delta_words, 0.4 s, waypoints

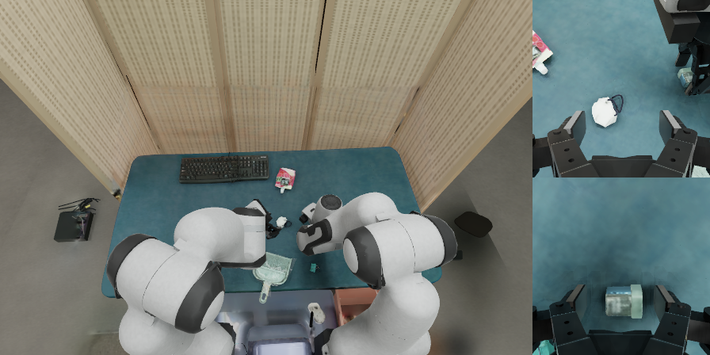R 221 1166 479, 0 100 0, 77 0 64, 58. L 35 1041 503, 59 71 39, 55 0 -84, 65. Camera 1193, 1 82 57, 100 -1 0

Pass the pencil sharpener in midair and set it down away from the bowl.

R down 2 away 5 tipaway 0 L right 0 close 1
